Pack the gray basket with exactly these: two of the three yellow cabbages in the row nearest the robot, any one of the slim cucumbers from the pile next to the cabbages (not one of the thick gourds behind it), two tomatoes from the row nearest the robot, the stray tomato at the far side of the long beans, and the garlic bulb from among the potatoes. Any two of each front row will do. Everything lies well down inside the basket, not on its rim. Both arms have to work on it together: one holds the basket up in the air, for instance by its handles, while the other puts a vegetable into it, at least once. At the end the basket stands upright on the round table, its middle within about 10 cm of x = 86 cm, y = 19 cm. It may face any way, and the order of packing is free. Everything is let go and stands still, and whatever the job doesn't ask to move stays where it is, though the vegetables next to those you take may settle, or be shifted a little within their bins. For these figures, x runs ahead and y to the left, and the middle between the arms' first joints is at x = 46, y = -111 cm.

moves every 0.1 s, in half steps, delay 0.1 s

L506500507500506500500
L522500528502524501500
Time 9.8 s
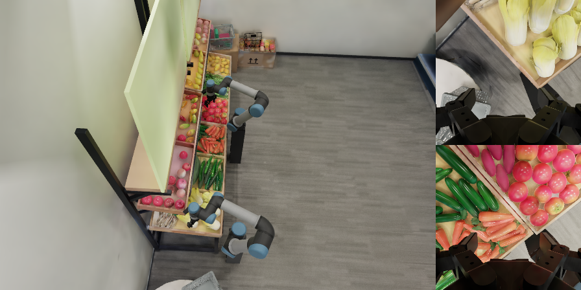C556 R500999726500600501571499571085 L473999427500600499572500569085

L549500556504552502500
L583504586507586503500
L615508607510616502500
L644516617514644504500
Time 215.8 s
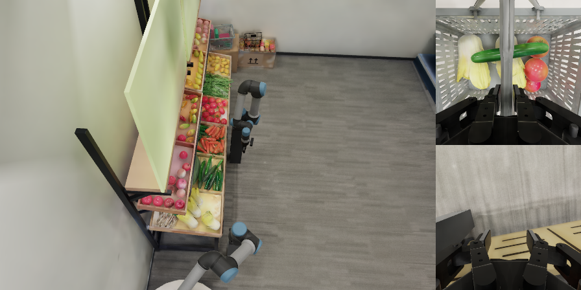C556 R585999640503600493476494403050 L448999257499600500539500408017

L503506504
L505506504
L505506504
L505506504501500498538
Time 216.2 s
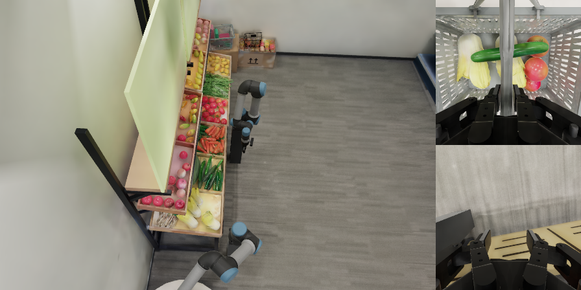C556 R585999640503600493476494403050 L448999257499600500539500408017

L505506504501500498538
L505504503501500498538
L504504502501500498538
L504504502501500498532
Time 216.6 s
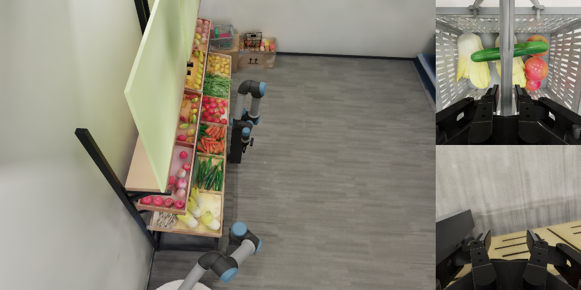C556 R585999640503600493476494403050 L448999258499600500539500408030

L503504504503500499517
L503502504
hold
hold
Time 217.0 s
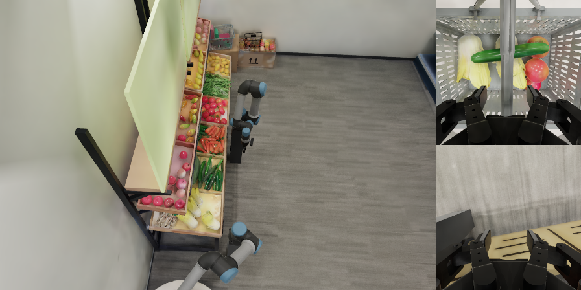C556 R585999640503600493476494403050 L448999258500600501539501408055

hold
hold
L500498496
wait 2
L501480498
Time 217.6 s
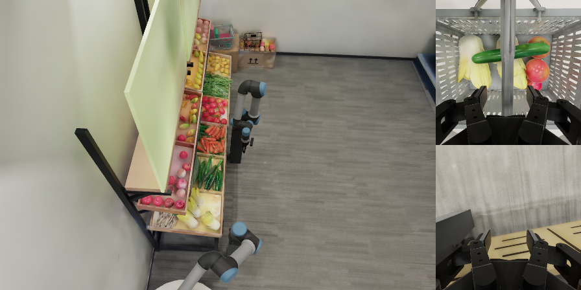C556 R585999640503600493476494403050 L448999258500600501539501408055

L500460500
L500422500
L498384499
L498356499
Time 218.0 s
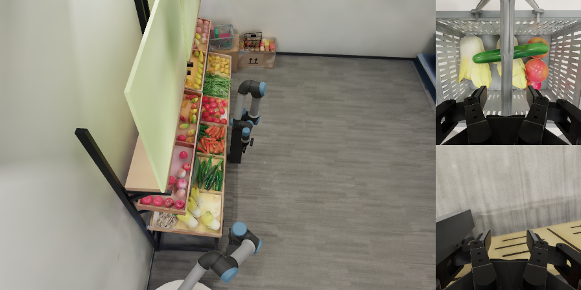C556 R585999640503600493476494403050 L448999258500600501539501408055

L498338499
L500368500
L499404502
L499440502
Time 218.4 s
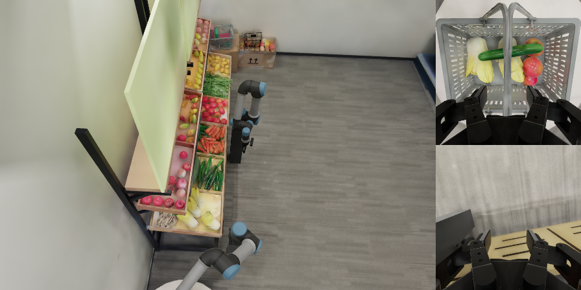C556 R585999640503600493476494403050 L448999258500600502539501408055

L500464500
L500478500
L498484499
L498488499
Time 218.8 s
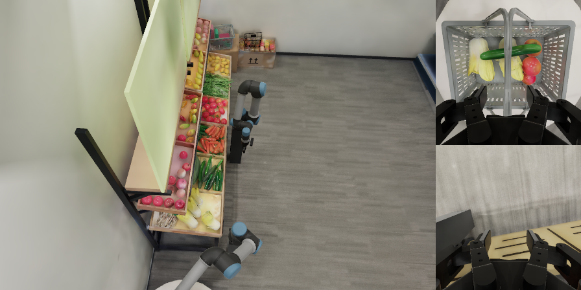C556 R585999640503600493476494403050 L448999258500600501539501408055

L498492499
L500496500
hold
hold
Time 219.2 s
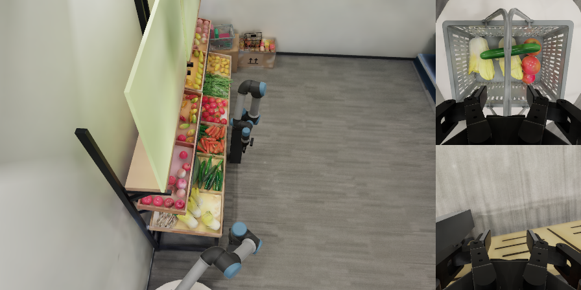C556 R585999640503600493476494403050 L448999258500600501539501408055

hold
L499504502
L499504502
L499504502
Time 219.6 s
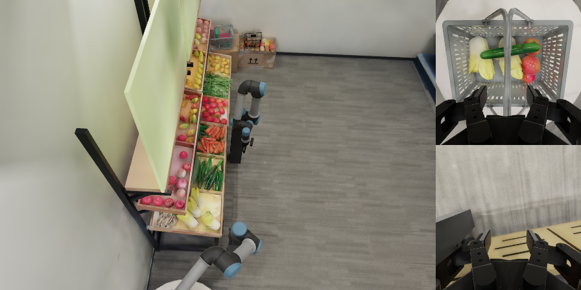C556 R585999640503600493476494403050 L448999258499600501539501408055

L499504502
L499504502
hold
hold
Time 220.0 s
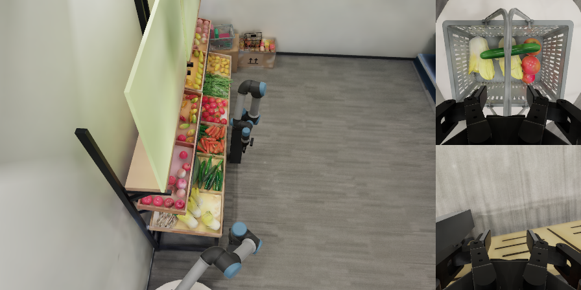C556 R585999640503600493476494403050 L448999258499600501539501408055

hold
hold
hold
hold
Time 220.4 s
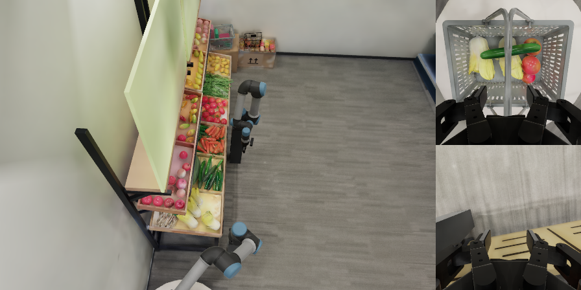C556 R585999640503600493476494403050 L448999258500600501539501408055

done
